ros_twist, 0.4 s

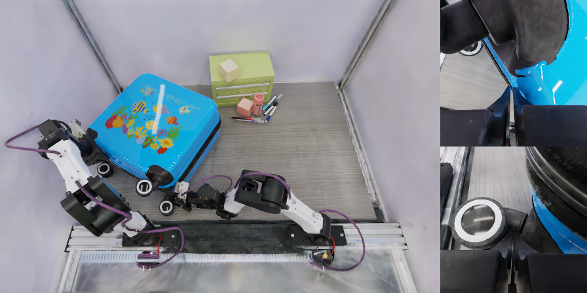R 134 240 17, 13 98 -13, 99 -13 1, 0. L 256 466 175, 49 -1 -87, 52 -80 31, 0. Camera -154 9 951, 50 3 -87, 0 -100 -4

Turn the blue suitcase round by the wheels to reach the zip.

right_twist: {linear: {x: 0.001, y: 0.000, z: -0.002}, angular: {x: 0.00, y: -0.01, z: 0.00}}
right_gripper: {position: 0.000}
left_twist: {linear: {x: 0.000, y: 0.000, z: -0.001}, angular: {x: 0.00, y: 0.00, z: 0.00}}
left_gripper: {position: 0.000}
